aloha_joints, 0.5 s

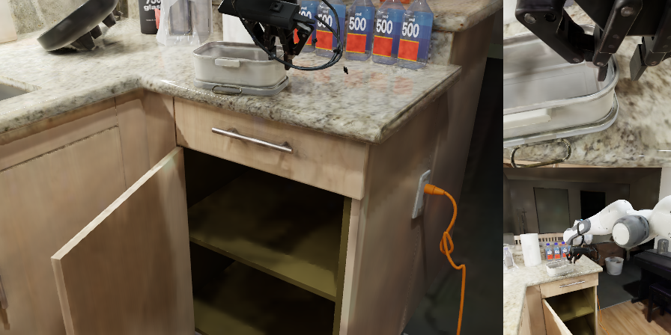R joints 13 58 -10 -55 16 134 1, 871 124 67, 37 11 -92, 3 -99 -11, 30. Camera -39 -345 328, 78 46 -43, 51 -86 0
[0.222, 1.004, -0.169, -0.963, 0.276, 2.343, 0.019, 0.34]

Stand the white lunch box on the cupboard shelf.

[0.226, 0.997, -0.170, -0.972, 0.273, 2.344, 0.022, 0.34]
